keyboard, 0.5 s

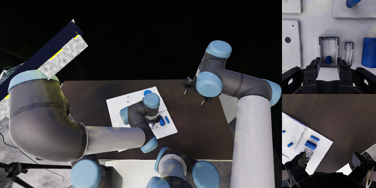R 251 625 414, -3 100 -1, 76 1 -66, 85. L 43 878 380, 0 100 0, 95 0 32, 32. Camera 934, -1 82 57, 100 1 0

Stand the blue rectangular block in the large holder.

L> a39 w29 q25
